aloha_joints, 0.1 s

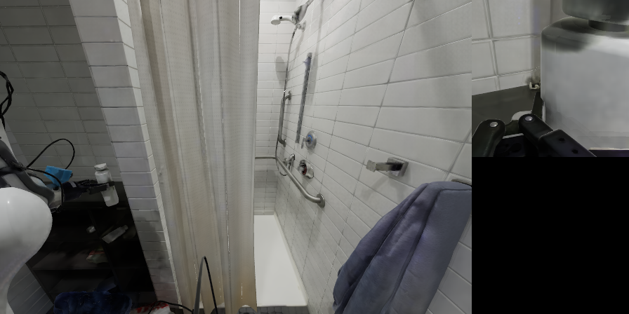R joints 56 31 0 -126 -107 109 -24, 510 360 587, 96 -21 -18, -21 -98 1, 80. Camera -20 -362 945, 93 15 -34, 16 -99 0
[0.969, 0.533, -0.008, -2.200, -1.861, 1.896, -0.427, 0.91]

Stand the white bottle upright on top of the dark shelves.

[0.922, 0.601, -0.035, -2.054, -1.932, 1.971, -0.472, 0.46]
